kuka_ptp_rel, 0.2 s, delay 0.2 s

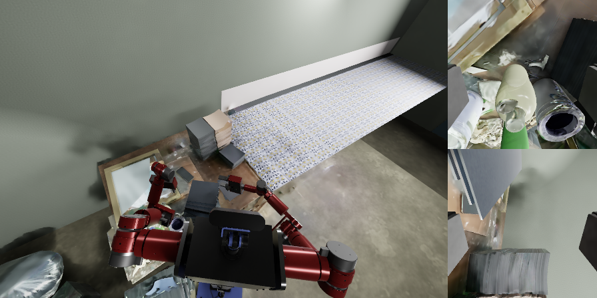R joints 143 -107 39 36 113 -33 3, 481 81 278, 24 96 -14, 3 14 99, 78. L joints -114 -90 105 -116 -12 138 -22, 377 431 268, 0 -3 -100, -1 -100 3, 78. Camera -125 34 1370, 63 4 -77, 11 -99 3

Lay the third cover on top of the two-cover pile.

R: PTP_REL {A1 1.98, A2 -3.19, A3 2.58, A4 -6.02, A5 1.06, A6 -1.09, A7 -3.77}
L: GRIP(76.8)
